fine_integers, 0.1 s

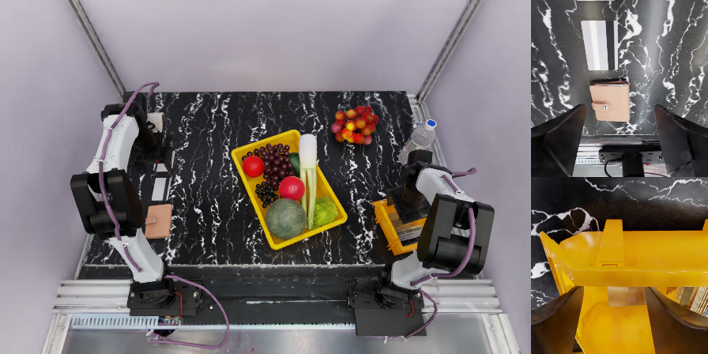R 238 -380 35, 6 -25 -97, -97 -24 1, 62. L 341 350 140, 18 -1 -98, 1 -100 1, 71. Camera -172 14 963, 50 1 -86, 0 -100 -1
23833,-38007,3456,23406,-18217,2958,6187,34126,35011,13968,31165,165,2815,7102

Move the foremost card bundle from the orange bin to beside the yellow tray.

21862,-38258,3579,23331,-17902,2371,6306,34110,35012,13967,31165,165,2814,7176
